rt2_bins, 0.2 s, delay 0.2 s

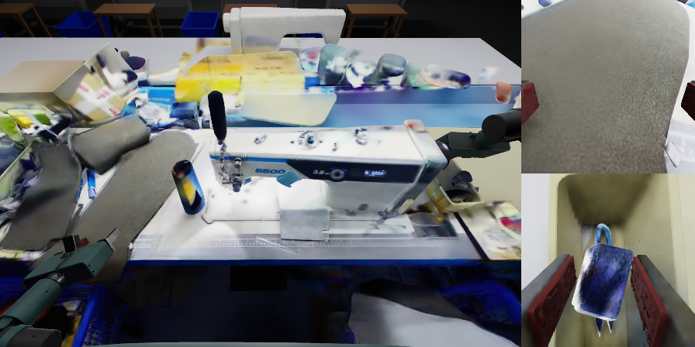R 708 -567 89, 46 -2 -89, -5 -100 0, 31. L 441 422 51, 87 1 -49, 16 -95 28, 86. Base. Camera 161 2 656, 64 0 -77, 1 -100 0

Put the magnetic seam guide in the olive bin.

0 126 128 114 128 128 128 255 128 128 128 128 128 128 3 128 128 128
